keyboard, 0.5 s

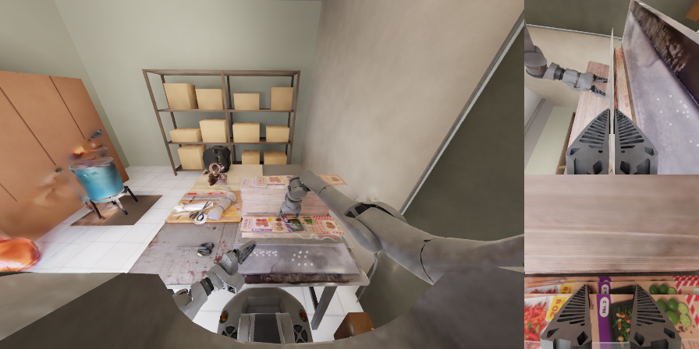R 161 646 677, 1 91 42, 100 -1 -2, 103. L -39 635 472, 63 9 77, -1 99 -11, 8. Base. Camera 718, 0 47 88, 100 -1 0

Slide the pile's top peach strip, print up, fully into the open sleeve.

R> d3 r25 w3 i1 x1 L> r9 w12 i5 x8
